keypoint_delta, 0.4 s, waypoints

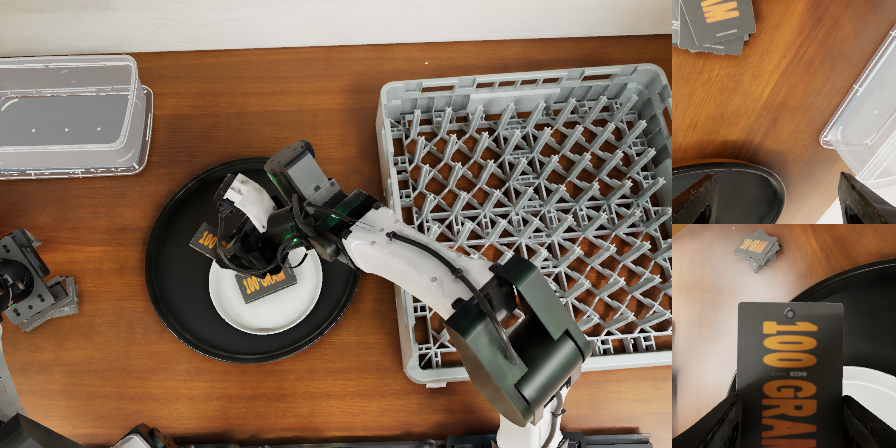R -167 762 267, -82 57 -7, 24 44 86, 48. L -433 757 245, -5 86 51, -49 -47 74, 60. Camera 900, -2 93 37, 100 2 0

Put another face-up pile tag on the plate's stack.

R492515509568578494527522503 L424542518475554407488506408
